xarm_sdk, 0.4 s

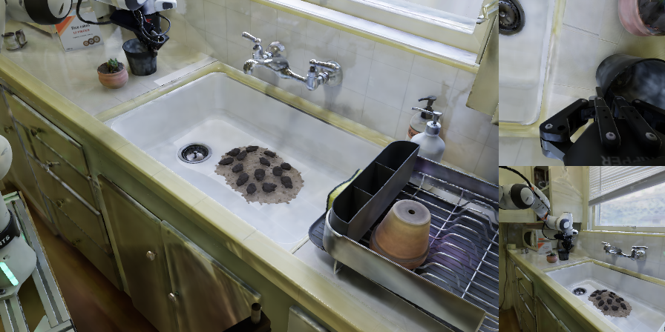R 604 492 262, 8 21 -97, -46 87 15, 6. Camera 91 -843 918, 43 64 -63, 83 -56 0
arm.set_servo_cartesian([604.0, 492.5, 262.1, 171.0, 9.6, -153.8])
arm.set_gripper_position(61)

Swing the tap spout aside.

arm.set_servo_cartesian([603.3, 490.9, 272.5, 170.7, 9.4, -153.8])
arm.set_gripper_position(382)
